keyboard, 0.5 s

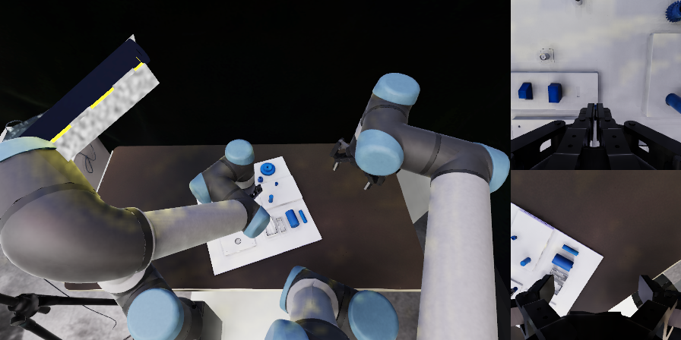R 251 625 414, -3 100 -1, 76 1 -66, 85. L -47 863 463, 1 100 0, 95 -1 31, 3. Camera 934, -1 82 57, 100 1 0

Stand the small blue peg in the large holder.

L> d39 f1 s41 x3
